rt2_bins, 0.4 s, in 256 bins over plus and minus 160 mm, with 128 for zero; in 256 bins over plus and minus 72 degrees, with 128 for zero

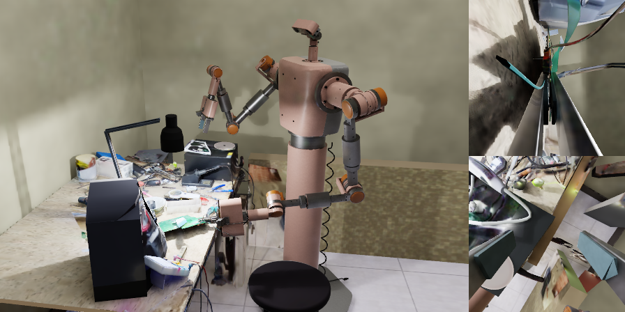R 370 -418 196, 28 1 -96, -2 -100 -2, 78. L 575 236 30, 96 -26 -8, 3 -19 98, 2. Camera 993 1736 861, -32 -88 -34, -94 35 0

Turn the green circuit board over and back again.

0 128 128 128 128 128 128 0 128 128 130 128 128 128 166
